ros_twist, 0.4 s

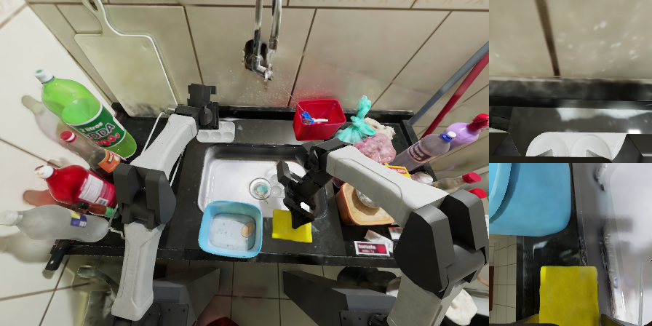R 273 -98 34, -47 52 -71, 81 -8 -59, 73. L 630 216 26, 69 2 -73, 2 -100 0, 40. Camera 159 57 625, 45 2 -89, 4 -100 0

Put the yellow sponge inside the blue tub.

right_twist: {linear: {x: -0.013, y: 0.001, z: -0.021}, angular: {x: 0.00, y: 0.01, z: 0.00}}
right_gripper: {position: 0.073}
left_twist: {linear: {x: 0.000, y: 0.000, z: 0.000}, angular: {x: 0.00, y: 0.00, z: 0.00}}
left_gripper: {position: 0.040}
